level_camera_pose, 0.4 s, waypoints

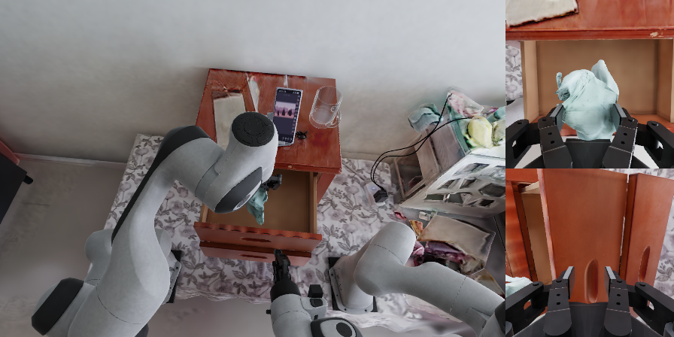R 87 828 152, -7 60 79, -7 79 -61, 35. L 15 686 319, 2 99 15, 99 0 -12, 56. Camera 1133, 2 88 48, 100 -2 0
R522707288493560579493579439035 L504672330502599515599500488056

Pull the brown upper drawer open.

R535698293483574565492565424043 L506670330502599514599500490018
